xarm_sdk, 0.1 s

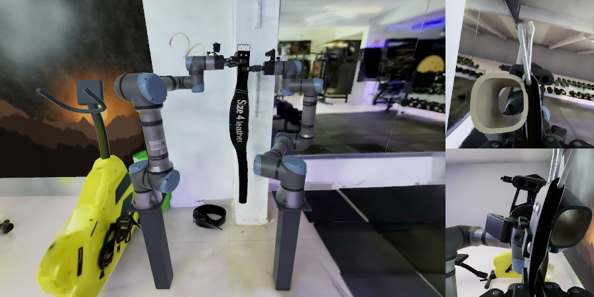R 318 -158 1319, -10 100 1, 100 10 0, 9. L 321 -158 1356, 10 -100 0, -97 -10 21, 9. Camera -843 -76 1275, 93 5 -35, 4 -100 -4
right.set_servo_cartesian([318.3, -157.9, 1318.5, -12.5, -89.7, -71.9])
right.set_gripper_position(85)
left.set_servo_cartesian([320.8, -158.3, 1356.2, 91.0, -78.0, 4.7])
left.set_gripper_position(92)

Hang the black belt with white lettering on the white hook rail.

right.set_servo_cartesian([316.3, -159.8, 1330.9, 40.8, -89.8, -125.0])
right.set_gripper_position(3)
left.set_servo_cartesian([322.7, -160.5, 1368.6, 91.1, -78.0, 4.8])
left.set_gripper_position(1)
